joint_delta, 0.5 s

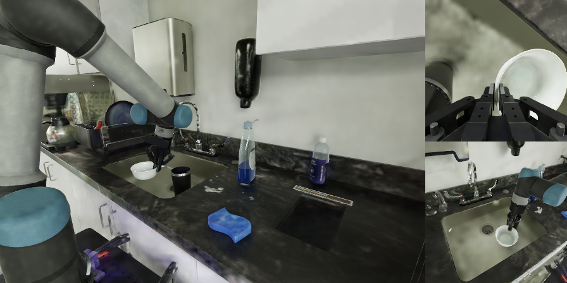R joints -174 -76 114 -121 -76 -205, 459 243 31, -15 23 -96, -48 83 28, 6. Camera -52 -486 382, 75 60 -27, 62 -78 -2

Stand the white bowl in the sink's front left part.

R628690406368513632494
